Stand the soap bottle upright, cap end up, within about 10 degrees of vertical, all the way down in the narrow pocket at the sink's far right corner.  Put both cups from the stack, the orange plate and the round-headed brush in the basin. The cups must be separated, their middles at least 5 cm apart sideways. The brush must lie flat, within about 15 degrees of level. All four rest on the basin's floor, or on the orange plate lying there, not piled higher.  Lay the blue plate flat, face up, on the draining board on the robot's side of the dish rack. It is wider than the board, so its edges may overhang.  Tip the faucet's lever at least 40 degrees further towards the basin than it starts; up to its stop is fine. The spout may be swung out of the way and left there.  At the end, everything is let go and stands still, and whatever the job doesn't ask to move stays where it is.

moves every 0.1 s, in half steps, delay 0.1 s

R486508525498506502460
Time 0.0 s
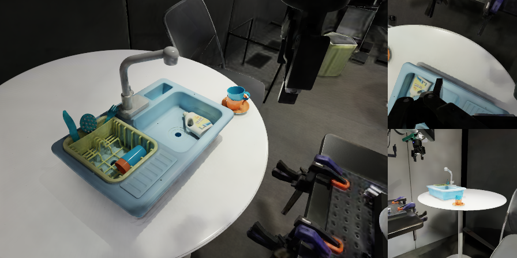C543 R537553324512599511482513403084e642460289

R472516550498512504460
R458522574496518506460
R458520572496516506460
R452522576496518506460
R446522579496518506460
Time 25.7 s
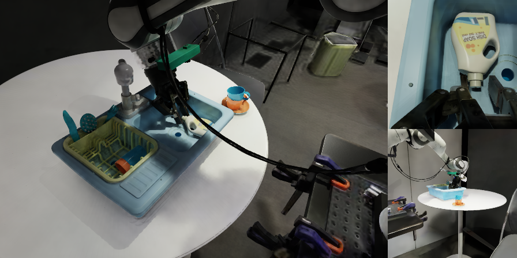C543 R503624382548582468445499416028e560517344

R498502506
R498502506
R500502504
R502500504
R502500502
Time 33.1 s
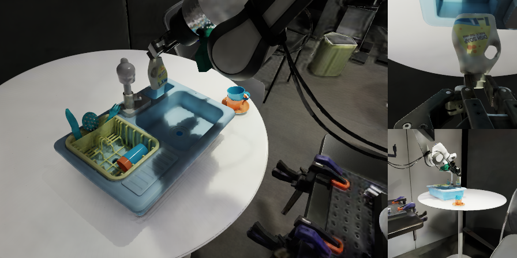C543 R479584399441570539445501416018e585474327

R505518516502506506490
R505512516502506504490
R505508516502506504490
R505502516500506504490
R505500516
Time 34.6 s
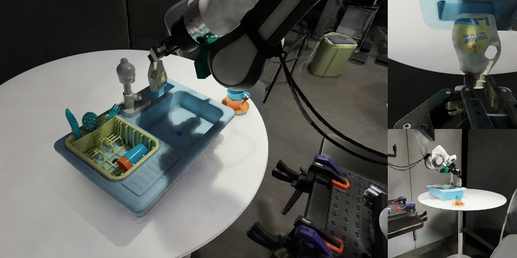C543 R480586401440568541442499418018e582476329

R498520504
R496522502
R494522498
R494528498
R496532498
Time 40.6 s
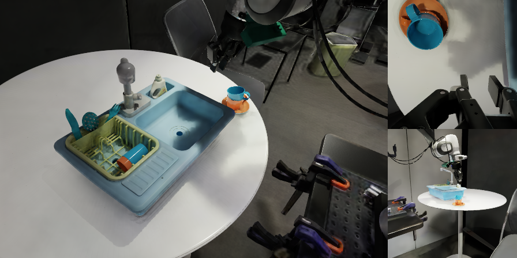C543 R529598413486598511420495440028e604469337

R567534529472516478500
R562536527472516478500
R558536525472516478500
R538526519481512484500
R531522516483512485500
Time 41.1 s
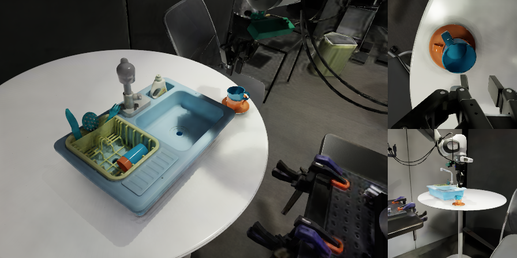C543 R541604419499600497415497447028e604473343

R527518512485510487500
R529516510485510487500
R527514510487510487500
R523512508489510489500
R521512506491508489500
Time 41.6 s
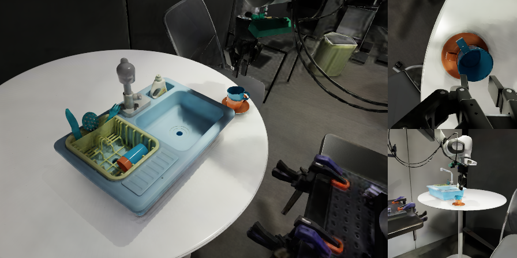C543 R546606421504599489413498451028e604476347

R518510505491508489500
R518508505493508489500
R518508505493508489500
R514506503495508490500
R510504501495508492500
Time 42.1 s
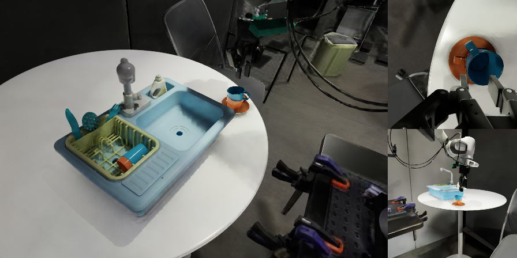C543 R549608422507599485412499452028e603478350

R506502500498506494500
R504500498498506494500
R504498496498506494500
R504498496498506494500
R504500496500504494500
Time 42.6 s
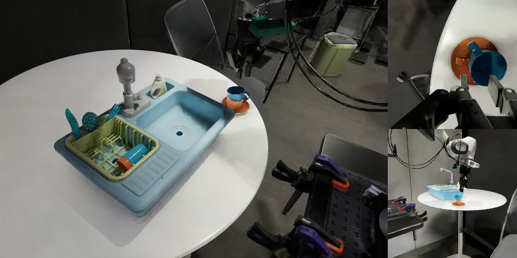C543 R550608423508598484412500453028e603479350

hold
hold
hold
hold
hold
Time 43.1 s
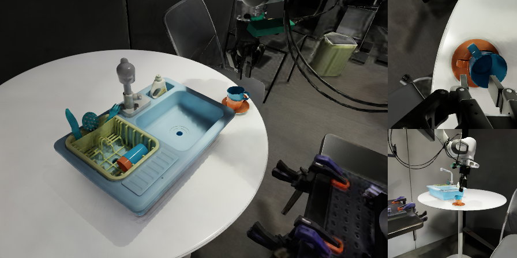C543 R550608422510598484411502454028e602479351

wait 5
R502518496500504500500
R504534494500506500500
R505546492500508502500
R504550494500508502500
R500538496502506504500
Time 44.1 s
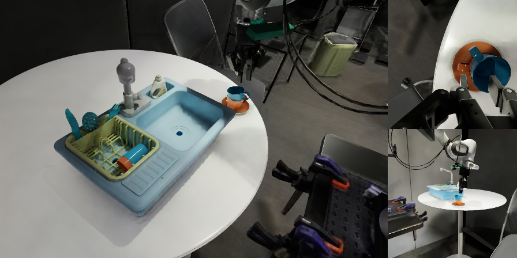C543 R551613421511598482410502457028e602480352

R498532496
R498524498
R498522496
R498524496
R500526496
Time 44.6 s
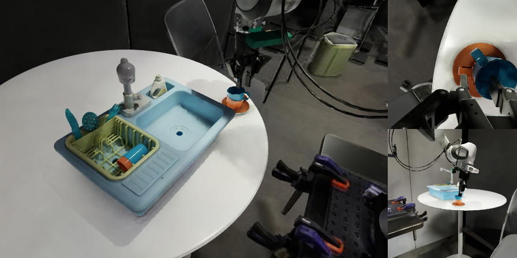C543 R551617421510598482409502458028e601482354

R500526496
R500522496
R498516496
R498510498
R498506498
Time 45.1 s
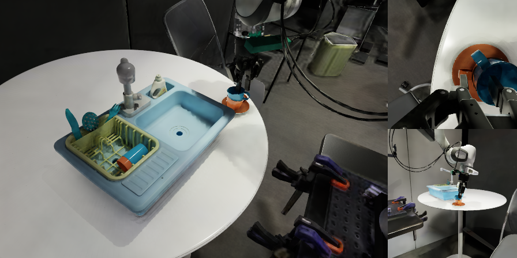C543 R551620420510598481409501458028e600483355

R498504500
R498504500
R500504498
R502502496
R502498496
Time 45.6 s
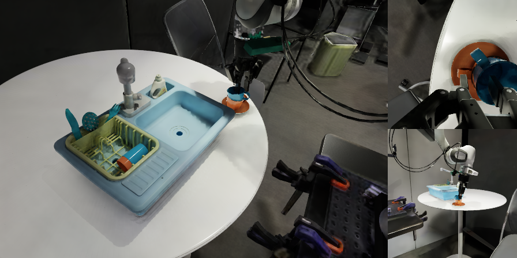C543 R551621420509598483409501458028e600483355

R502494498
R502492498
R502492500
R502494498
R502496498
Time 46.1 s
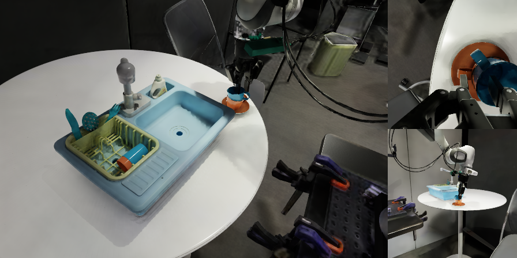C543 R551621420509598484409501458028e601483354

hold
hold
hold
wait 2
R498500500500500500472
R498500500500500500472
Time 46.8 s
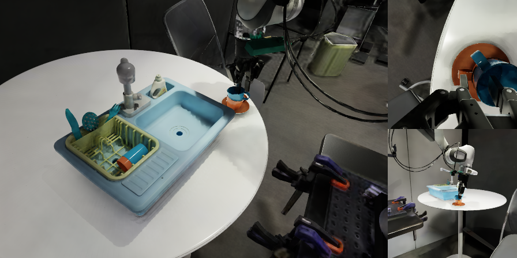C543 R551621420509598484409501458025e601483354

R498500500500500500475
R500500500500500500484
R500500500500500500492
hold
hold
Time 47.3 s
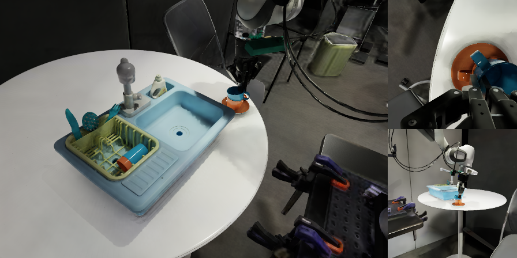C543 R551620420509598484409501458004e601482353

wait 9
R500454500500506500496
R500406500502512502496
R496372496504526504496
R493350489506536505496
R477366468509542507496
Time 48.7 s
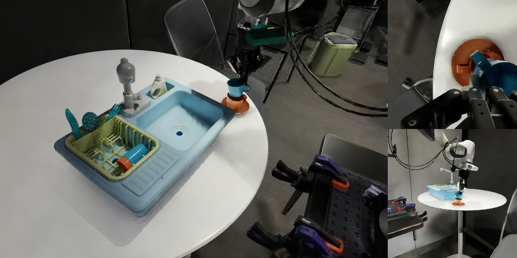C543 R550608422505599486405501468004e602478348

R462392449509544507496
R444430432507542507496
R434456423507538507496
R426474426507536507496
R443484446506526505496
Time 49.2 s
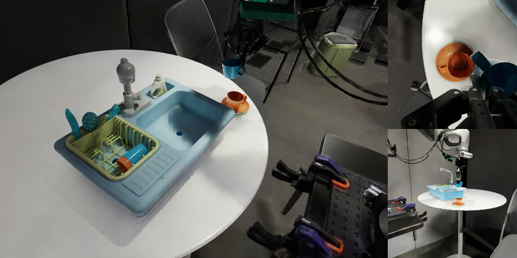C543 R540594413498600491400498493004e604469336

R442490449507526507496
R436492451507526507496
R425494444507530509496
R438494453507524507496
R436498449507524507496
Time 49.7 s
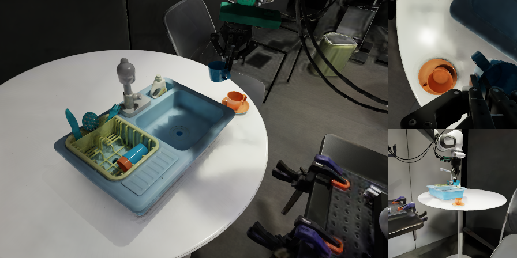C543 R529593403494600495401495510004e602467331

R434502449507526507496
R427506444509530509496
R440506455507524507496
R440514453506522505496
R438520457508524505496
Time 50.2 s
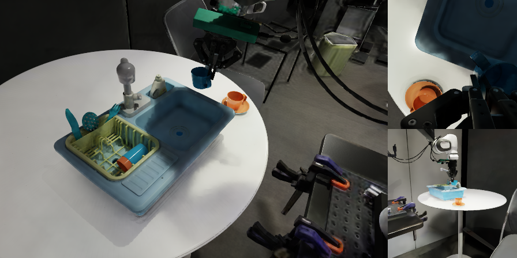C543 R518595394490600500404491526004e599467328

R432528455508526505496
R437550463508522505496
R444570472506518504496
R463562491504512504496
R477566508502506502496
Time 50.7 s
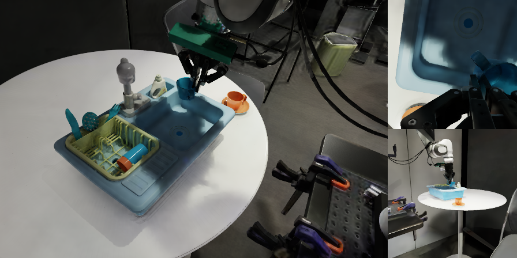C543 R508602385488599505409487539004e595469328

R485562517
R488558521
R485552517
R481542514
R479536512
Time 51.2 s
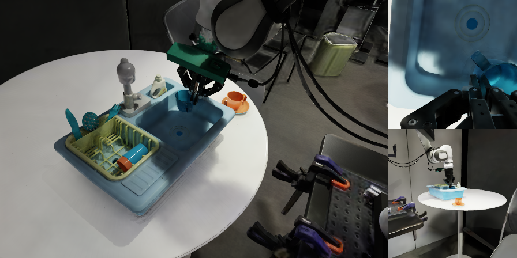C543 R509611386488599505410487541004e591473332

R479530512
R479528514
R479526514
R479526514
R479528514
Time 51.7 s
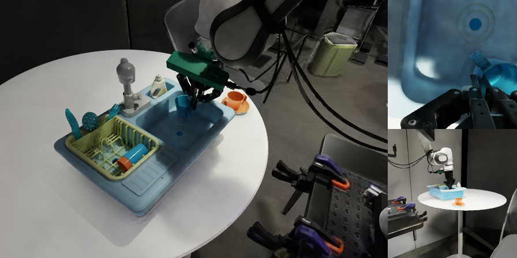C543 R509615386488599505410487541004e589475334

R481522512
R481516512
R481512512
R479508512
R481506512
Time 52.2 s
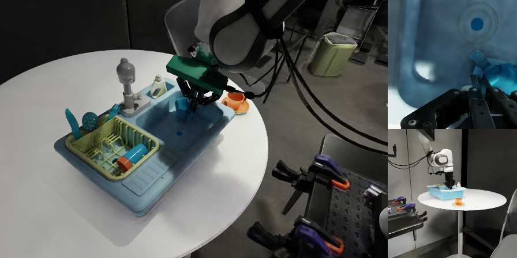C543 R509617387488599505409487541004e588476335

R483508509
R489508507
R494506504
hold
hold
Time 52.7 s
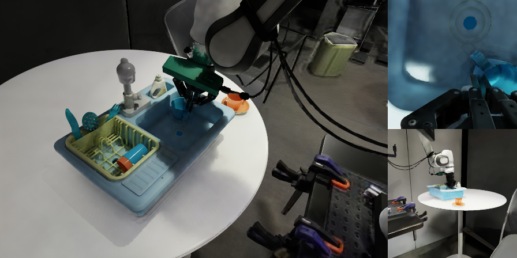C543 R506619388488599506409486540004e587477336

R502496498
R502496498
R502496498
R502496498
R502496498
R502496498
R502496498
R502496498
R502496498
R502496498
R504496498
R504496498
R504498498
R504500498
R504500498
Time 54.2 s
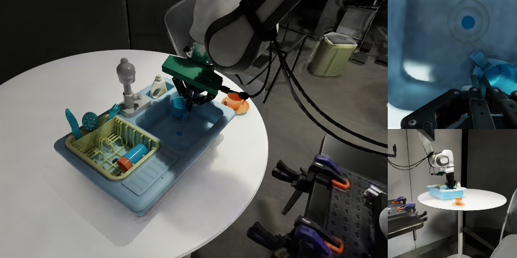C543 R506618388487599506409486540004e587477336

R504500498
R504500498500500500524
R504500498500500500524
R504500498500500500522
R502500500500500500514
R500500500500500500506
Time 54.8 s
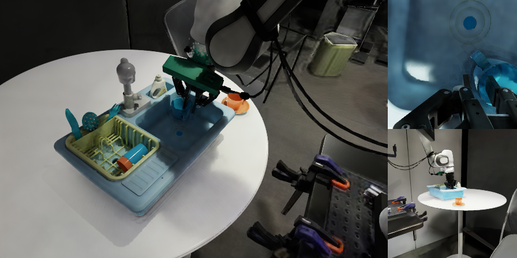C543 R507618388488599506409486540028e587477336

hold
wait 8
R506456500
R514414497
R524402504498502496500
R537406509496502494500
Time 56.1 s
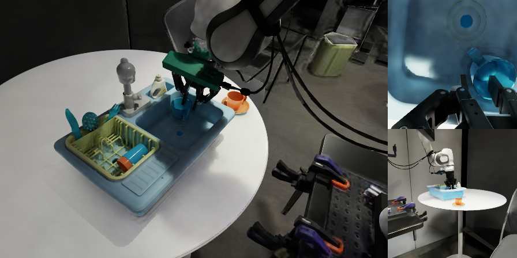C543 R507611389488599507410486540028e589475334

R554434526493502491500
R566464543489502489500
R562488543489500489500
R561504553489500487500
R555512560487500487500
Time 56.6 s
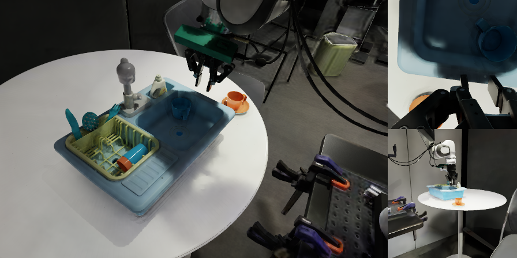C543 R518602396494600506411492545028e595470331

R554516568487498485500
R537518557489498489500
R535530561487498489500
R537540561487498489500
R542546567487498487500
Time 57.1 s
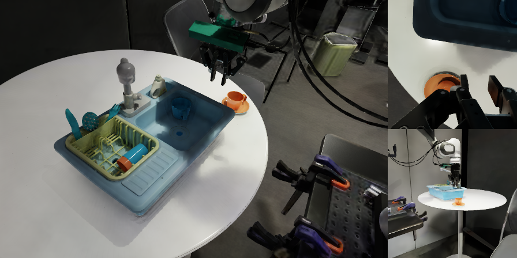C543 R528604405502600501412502548028e596472335

R533542560489496489500
R529540556489496489500
R522536548491496491500
R520534545491496491500
R517530541491494493500
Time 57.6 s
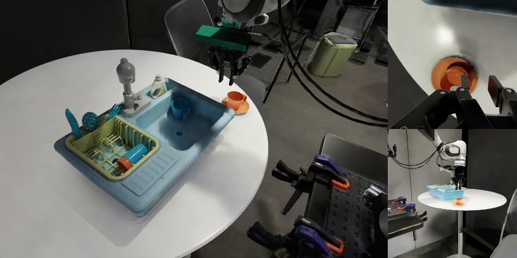C543 R535609414508600497414509550028e594476341

R515528535492494495500
R511524531494494495500
R510522527494494495500
R508520523494494496500
R508520523494494496500
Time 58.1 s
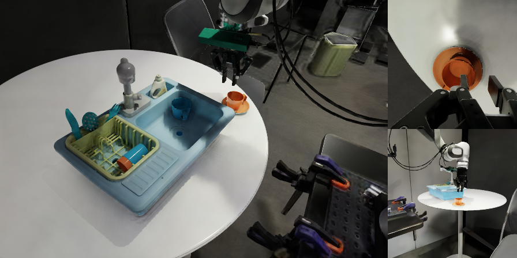C543 R538612418511599495414512550028e593479344

R510520523494494496500
R508518521494494496500
R503516516494492496500
R499514512494492498500
R497512510496492498500
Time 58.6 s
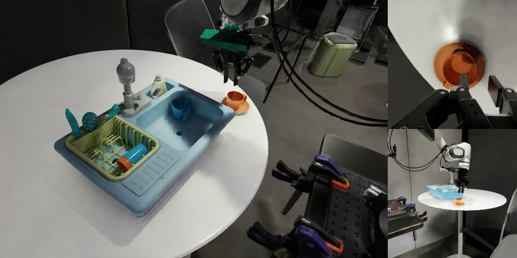C543 R540613420512599494415513551028e592480346

R499512508496492498500
R499510508496492498500
R499510508496494498500
R498508506
R498506504
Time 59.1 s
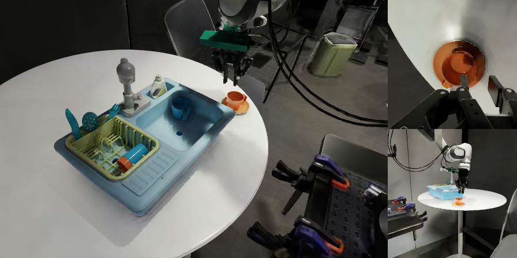C543 R540614421513599493413515548028e591482347

hold
hold
R498496496
R498496496
R500496496
R500496496
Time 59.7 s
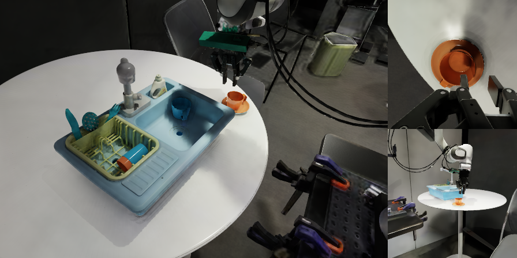C543 R539615421513599493413515547028e591482348

R502496498
R502496498
R502498498
R502498498
R502498498
R502498498
R502498498
R502498498
R502498498
R502498498
R502498496
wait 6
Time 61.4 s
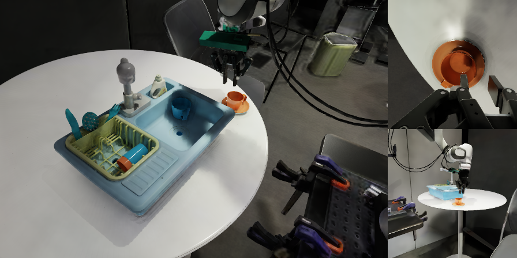C543 R540615421513599493413515547028e591482348

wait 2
R498520500500496502500
R496536498500492502500
R496548500500488502500
R492550505502486502500
R493552509502488502500
R493548511502490504500
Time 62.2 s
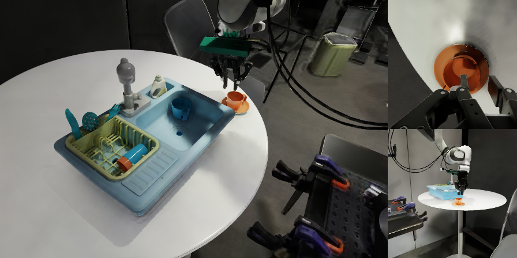C543 R540619419515599493412516544028e591483348

R493544513502492504500
R493540513502492504500
R493536515502494504500
R493536515502494504500
R493534515502494504500
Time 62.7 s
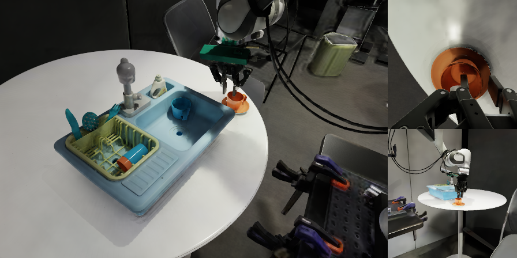C543 R541623418514599493411516544028e590485350

R495530514502494502500
R495524514502494502500
R493520517502494502500
R493518517502494504500
R493518517502494504500
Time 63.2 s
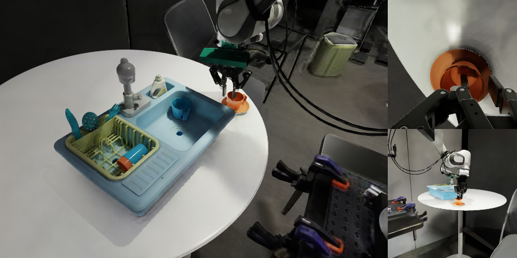C543 R541625418515599493411516543028e589486350

R493518517502494504500
R495516514
R497512512
R497506510
R497500508
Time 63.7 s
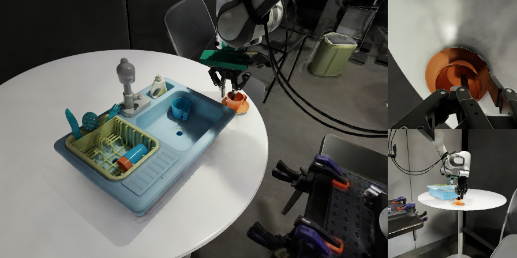C543 R540627419513599494410515541028e589487351

R496498504
R496498500
hold
R500500496
R500500496
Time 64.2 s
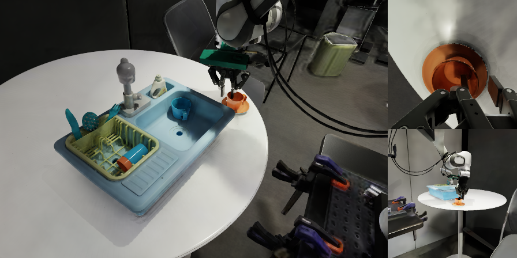C543 R540627420513599494410514541028e589487352

R500500496
R500500496
R500498496
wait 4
R502498498498500498472
R502498498498500498472
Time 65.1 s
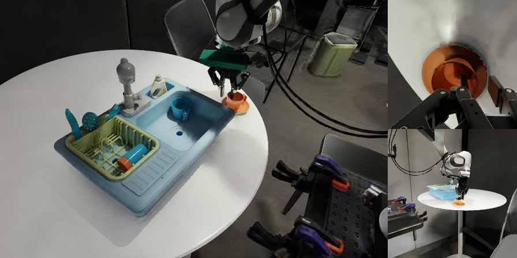C543 R540627420513599494410514541025e588488351

R502498498500500498475
R500498500500500500484
R500498500500500500493
hold
hold
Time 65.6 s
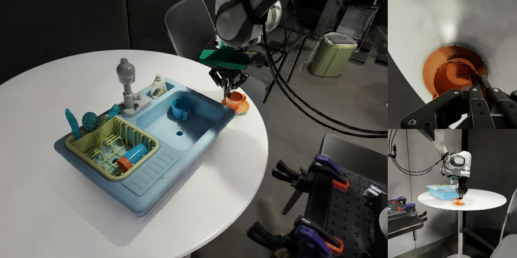C543 R540627420513599494410515541004e589486351

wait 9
R500454500500492500496
R500408500500482500496
R500380500500468500496
R502368496500456500496
R499380486500448500496
R500398476502444500496
